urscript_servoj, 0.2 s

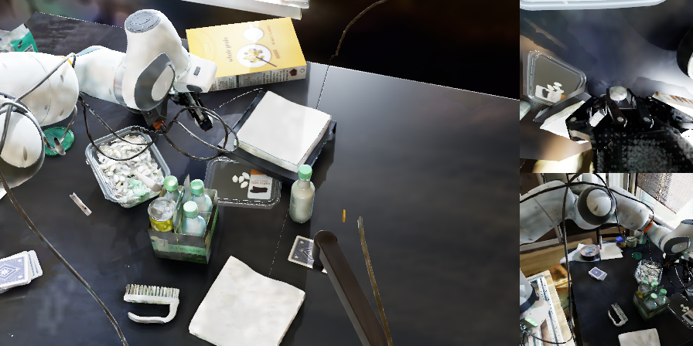R joints 9 71 -33 -66 29 141 38, 781 -206 56, 17 -22 -96, 85 53 3, 41. Camera -89 -400 1037, 59 4 -80, 7 -100 0
servoj([0.1542, 1.2417, -0.5724, -1.1477, 0.5001, 2.4589, 0.6679])
rq_move(136)

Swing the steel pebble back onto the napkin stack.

servoj([0.0137, 1.1527, -0.4781, -1.1229, 0.5132, 2.3142, 0.3629])
rq_move(250)
